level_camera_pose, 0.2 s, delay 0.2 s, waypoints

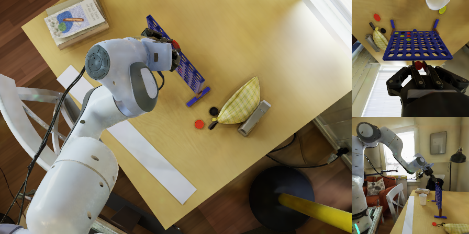R -11 994 318, 45 82 36, -63 0 78, 31. Camera 1266, 0 99 12, 100 0 0
R497748329545582536437500578031

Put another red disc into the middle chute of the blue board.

R497750329544583535438500578018
